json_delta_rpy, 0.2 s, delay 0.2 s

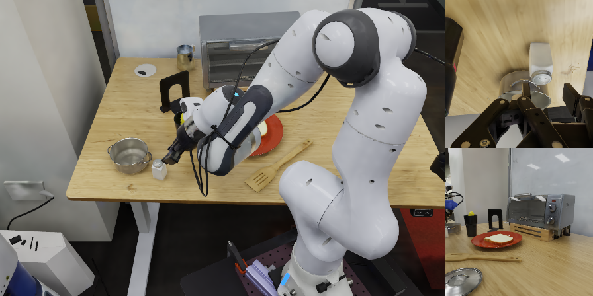R 455 215 112, 39 42 -82, -74 67 0, 44. Camera -303 399 969, 61 -29 -73, -42 -91 0

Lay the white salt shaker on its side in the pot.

{"arm": {"position": {"x": 7.5, "y": 9.7, "z": -23.7}, "rotation": {"roll": 0.1, "pitch": -0.1, "yaw": 0.4}, "grip": 0.71}}
